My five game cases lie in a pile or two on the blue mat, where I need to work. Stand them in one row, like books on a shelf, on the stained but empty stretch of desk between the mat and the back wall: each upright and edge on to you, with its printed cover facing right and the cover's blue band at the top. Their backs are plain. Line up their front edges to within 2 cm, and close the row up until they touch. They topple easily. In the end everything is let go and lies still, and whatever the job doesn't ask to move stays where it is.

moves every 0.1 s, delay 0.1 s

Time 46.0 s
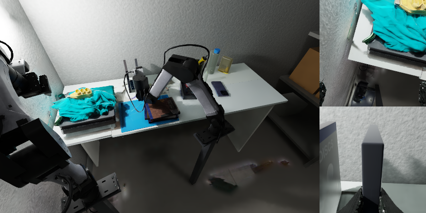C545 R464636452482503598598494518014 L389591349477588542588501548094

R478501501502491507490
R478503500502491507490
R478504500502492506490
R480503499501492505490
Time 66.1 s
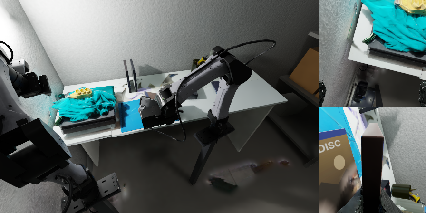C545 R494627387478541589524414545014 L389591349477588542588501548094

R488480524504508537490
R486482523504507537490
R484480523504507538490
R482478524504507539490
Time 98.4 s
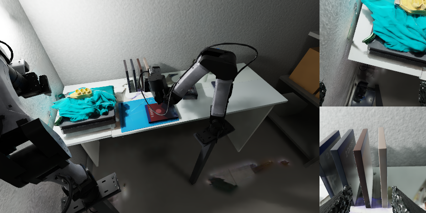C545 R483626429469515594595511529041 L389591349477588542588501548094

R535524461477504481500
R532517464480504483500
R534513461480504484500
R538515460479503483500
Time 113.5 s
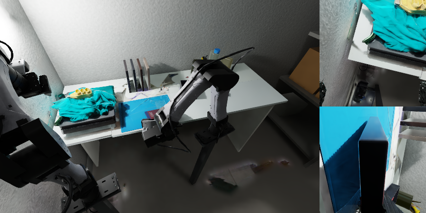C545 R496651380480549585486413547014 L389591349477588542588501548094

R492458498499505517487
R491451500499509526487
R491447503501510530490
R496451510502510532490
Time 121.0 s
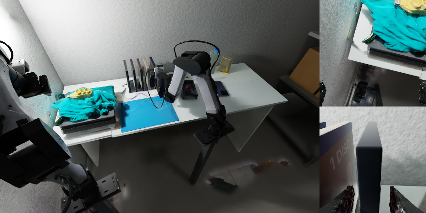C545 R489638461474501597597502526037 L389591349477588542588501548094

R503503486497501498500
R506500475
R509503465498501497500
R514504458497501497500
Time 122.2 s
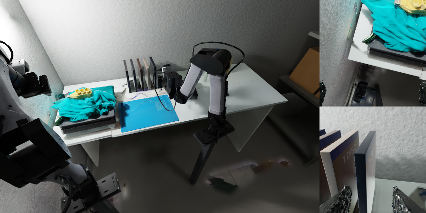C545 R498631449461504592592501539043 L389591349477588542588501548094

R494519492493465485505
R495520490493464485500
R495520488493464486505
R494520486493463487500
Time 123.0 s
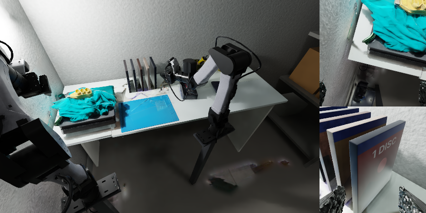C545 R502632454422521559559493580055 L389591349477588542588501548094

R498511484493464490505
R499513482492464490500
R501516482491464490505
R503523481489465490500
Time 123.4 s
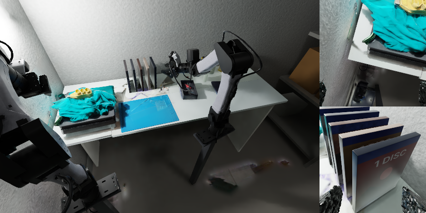C545 R502627456411528536534488593061 L389591349477588542588501548094

R505528480486465490505
R507528477485466491500
R508526476484467492505
R509525473483468494500
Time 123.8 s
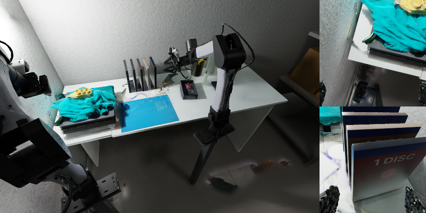C545 R503627460409540511506486599067 L389591349477588542588501548094

R505530476483473496500
R502533480483477497500
R496539485483484500500
R492542492485490501500
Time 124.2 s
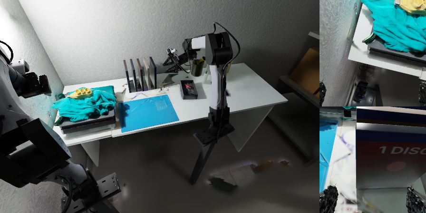C545 R504633463413548489482489598069 L389591349477588542588501548094

R492534491487494502500
R490534498488497503500
R486535503490497503500
R485532503490497503500
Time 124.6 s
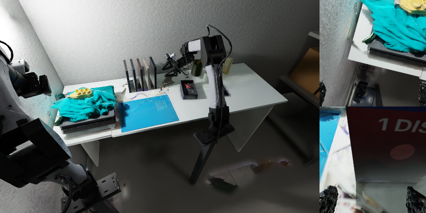C545 R503642465414548483477494597069 L389591349477588542588501548094

R484536504491498503500
R485535503491498503500
R486532504492499504500
R487533501491499503500
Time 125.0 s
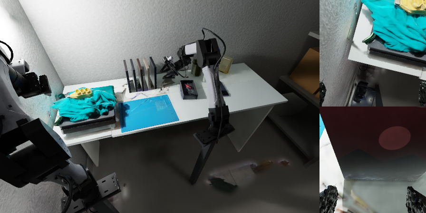C545 R500650470414548482476494597069 L389591349477588542588501548094

R488531496491499503500
R489529494491499503500
R490525492491499503500
R491523491491499503500
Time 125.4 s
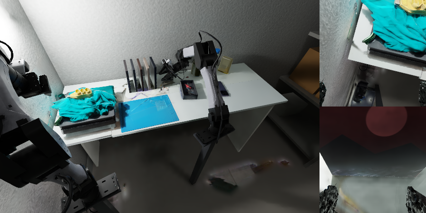C545 R498655472414548482476494597069 L389591349477588542588501548094

R492523490491499503500
R492524490491499503500
R493526489490499503500
R493528487489498503500
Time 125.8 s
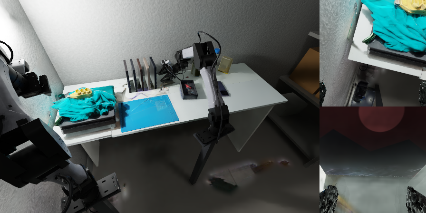C545 R497657473414548483477493597069 L389591349477588542588501548094

R493526486489498503500
R493522486490498503500
R493517487491498503500
R494515487491499503500
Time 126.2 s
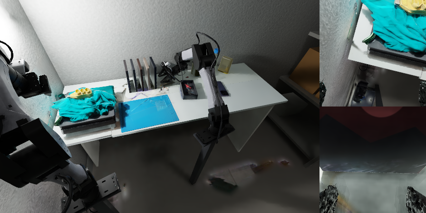C545 R496660473414548482477494597069 L389591349477588542588501548094

R495515487490499503500
R495515486490499503500
R496514486491498503500
R498511489492499502500
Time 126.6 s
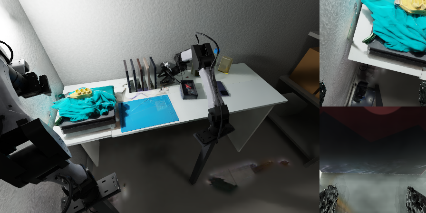C545 R495662472414547481476496597069 L389591349477588542588501548094

R500505492495499501500
R501500494497500501500
R501499496
R502500496
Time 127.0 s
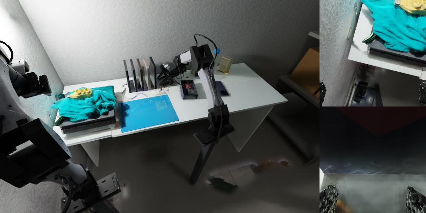C545 R495664470413544478476500597069 L389591349477588542588501548094

R501498499
R501498499
R501497500
R501497500
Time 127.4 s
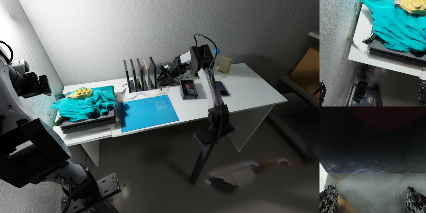C545 R495665469413544477476501597069 L389591349477588542588501548094

R500497501
R500496501
R500496502
R500496502
R500496502
R500496502
R500496502
R500496502
R500497502
R500497502
R496497501
R492497501
R489498500501499499500
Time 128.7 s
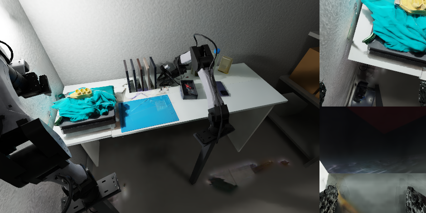C545 R495665469413544477476502597069 L389591349477588542588501548094

R485500500
R484501501
R484501503
R485501505504500500500
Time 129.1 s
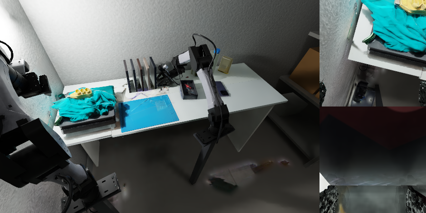C545 R491664467414544475475505597069 L389591349477588542588501548094

R485501506504500500500
R485501506505500500500
R484501506505500500500
R483502505505500500500
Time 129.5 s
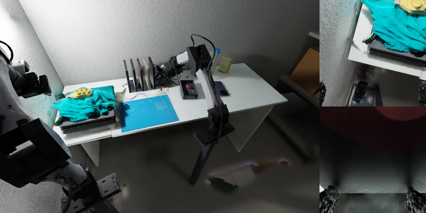C545 R488664467414543475474506597069 L389591349477588542588501548094

R484502505505500499500
R484502505505500499500
R484503505505500499500
R484503505505500499500
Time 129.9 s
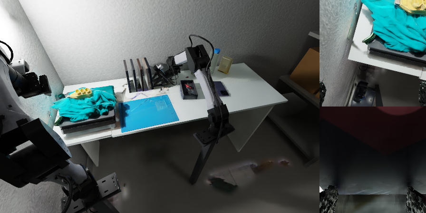C545 R484664466414543474474506596069 L389591349477588542588501548094

R484502506506500499500
R484502506506500499500
R483502506506500499500
R483502506506500499500
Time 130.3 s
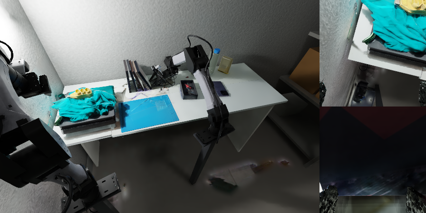C545 R480664465414544473474507596069 L389591349477588542588501548094

R482502506506500499500
R482503506506500499500
R482502507507501499500
R482503507507501499500
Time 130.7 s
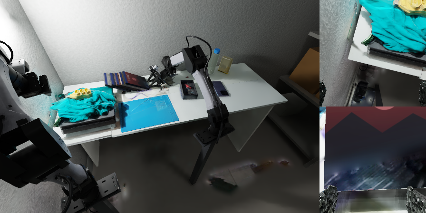C545 R477664463415545473473508596069 L389591349477588542588501548094

R480503506507501499500
R480503505507500499500
R480503504507500499500
R480503504507500499500
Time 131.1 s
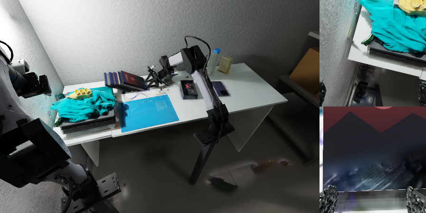C545 R473664463415545473474508596069 L389591349477588542588501548094

R480503504507501499500
R479503504507501499500
R479503503507501499500
R479503502507500499500
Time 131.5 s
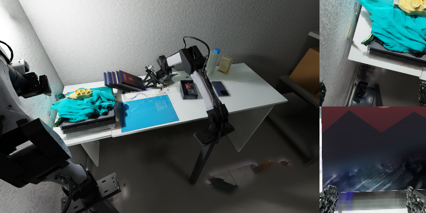C545 R470664462415546473474508596069 L389591349477588542588501548094

R479503502507500499500
R479503502506501499500
R478503502506501499500
R478503502507501499500
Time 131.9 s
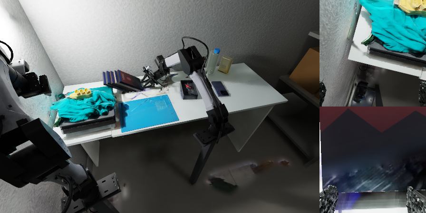C545 R466664461416547474474508596069 L389591349477588542588501548094

R479503502507500499500
R482503502507501499500
R482503502507501499500
R482503502507501500500
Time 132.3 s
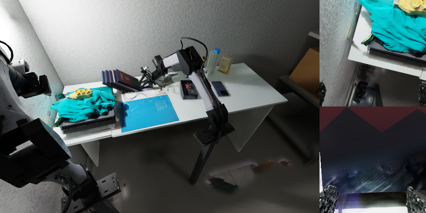C545 R463664460416548474475508596069 L389591349477588542588501548094

R482503502507500500500
R485504503506500500500
R487503503506500500500
R488504504506500500500
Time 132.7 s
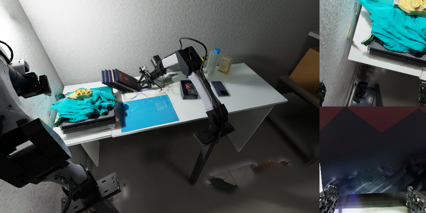C545 R462664460416549475475507597069 L389591349477588542588501548094

R488504504506500500500
R488503504506500500500
R488503504506500500500
R490504504506500501500
R494504505505500501500
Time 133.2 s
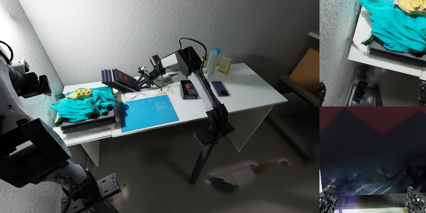C545 R460663459417549475475505597069 L389591349477588542588501548094

R498505505
R501506504
R502507503
R502507502
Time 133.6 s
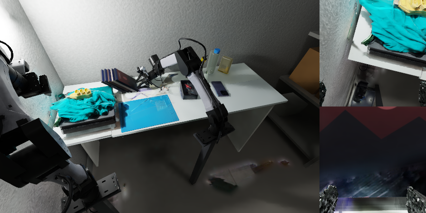C545 R458663460416549477474502597069 L389591349477588542588501548094

R502507502
R503507501
R502507501
R502507500
R503507500
R503507500
R503507500
R503506500 L505505513503500497500
R502506499 L509511527506501494500
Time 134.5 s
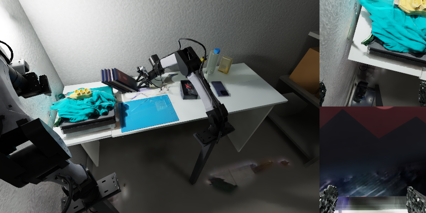C545 R458663461416549478475501597069 L389591349477588542588500548094

R501505498 L513516539508501491500
R501505497 L510512534508501493500
R501504498 L509511538509500492500
R501504498 L509512542510500491500
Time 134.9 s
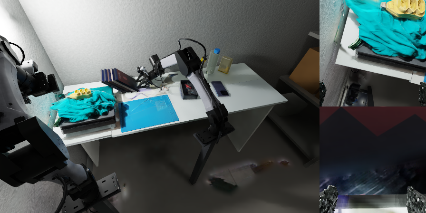C545 R458663461416549478475501597069 L392595356482587546588494546094

R501504498 L512516549511501489500
R501504497 L509513539509501491500
R501504497 L509512540510500491500
R501504497 L511511543512500491500
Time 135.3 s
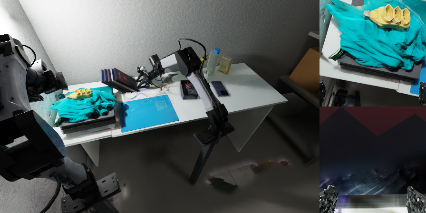C545 R458663461416549478475501597069 L395600366490585551588484545094

R501504497 L515515549512501490500
R501504497 L511512539509501492500
R501504498 L510510541510501492500
R501504498 L511509543512501491500
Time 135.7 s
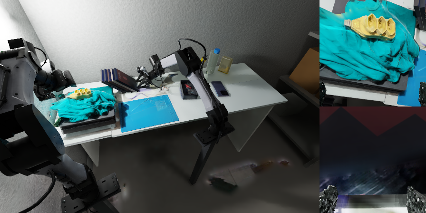C545 R458663461416549478475501597069 L398604376496582557586474543094

R501504498 L515514549512502489500
R501504498 L512512539510502491500
R501504498 L512510541510502491500
R501504498 L513509543512501491500
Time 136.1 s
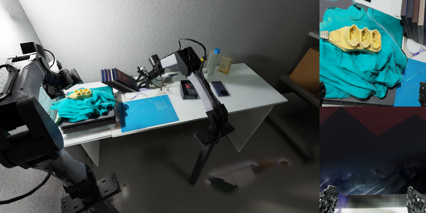C545 R458663461416549478475501597069 L401609386503578563584465541094

R501504498 L516513550513502489500
R501504498 L514512539510502491500
R501504498 L513510540510502491500
R501504498 L514507542512502491500
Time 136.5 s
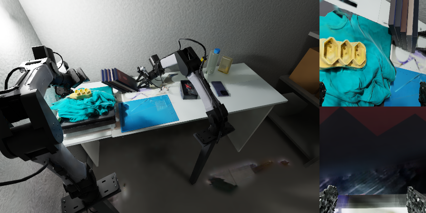C545 R458663461416549478475501597069 L404613396509573568581455537094

R501504498 L517511548513503490500
R501504498 L519517550512503488500
R501504498 L518516551513503488500
R501504498 L516511545512502490500
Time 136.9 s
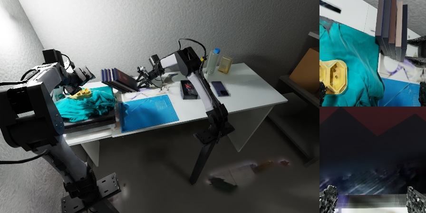C545 R458663461416549478475501597069 L408618408515566574577446532094

R501504498 L515508541512502491500
R501504498 L514506536512502492500
R501504498 L513507532511502493500
R501504498 L511506525508502494500
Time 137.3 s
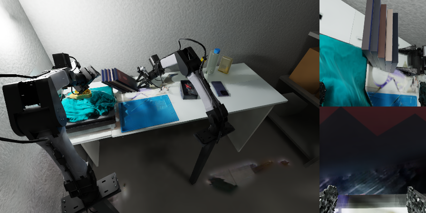C545 R458663461416549478475501597069 L411622419520558579573437528094

R501504498 L511506521507503495500
R501504498 L510506519506503495500
R501504498 L510508518505503496500
R501504498 L510509516504503496500
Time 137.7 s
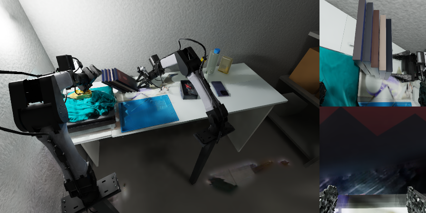C545 R458663461416549478475501597069 L413622424522553582571433524094

R501504498 L509511515503502496500
R501504498 L508512514502502496500
R501504498 L508514513501502496500
R501504498 L508515512500502496500
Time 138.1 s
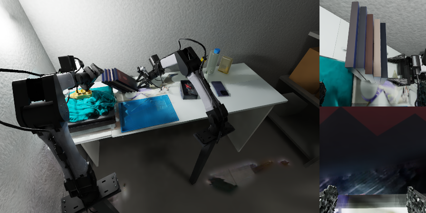C545 R458663461416549478475501597069 L414622427524549584570431520094

R501504497 L507515509499502497500
R501504498 L506516507498502497500
R501504498 L506516505498502498500
R501504498 L506516505498502498500
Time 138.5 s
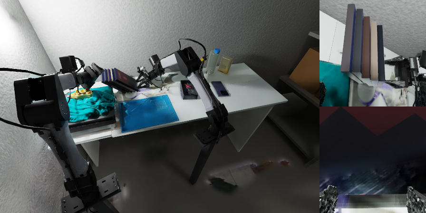C545 R458663461416549478475501597069 L414622428525547585569430519094

R501504498 L505516504497502498500
R501504498 L505516504497502498500
R501504498 L505516503497501498500
R501504498 L504516500496501498500
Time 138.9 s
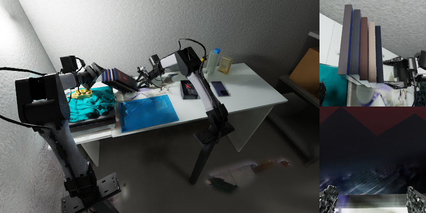C545 R458663461416549478475501597069 L415622430526546585569430517094

R501504498 L502516499496500498500
R501504498 L502516498496500498500
R501504498 L502516498496500498500
R501504498 L502516497495500499500
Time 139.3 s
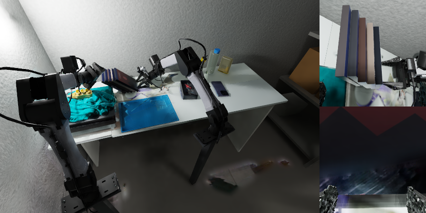C545 R458663461416549478475501597069 L415622430526545586569429516094

R501504498 L502516497495500499500
R501504498 L501509497495500499500
R501504498 L501503497495500499500
R501504498 L501496498495500499500
R501504498 L501490498495500499500
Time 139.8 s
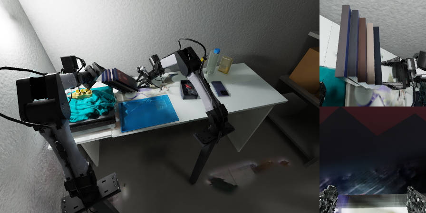C545 R458663461416549478475501597069 L415622430526545585569429517094

R501504498 L500488503495502499500
R501504498 L499486509495504499500
R501504498 L498488517494507498500
R501504498 L498492520492510498500
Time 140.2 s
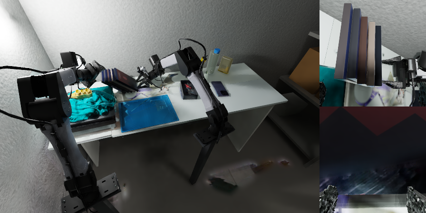C545 R458663461416549478475501597069 L415621433528550582567429520094

R501504497 L497497519491512498500
R501504498 L499500513491512498500
R501504498 L499500504492510499500
R501504498 L498502498494507499500
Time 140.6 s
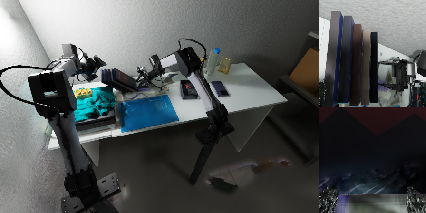C545 R458663461416549478475501597069 L415622443537555574567429519094

R501504498 L496501496496505500500
R501504498 L495500498498504500500
R501504498 L493496499
R501504498 L493495499
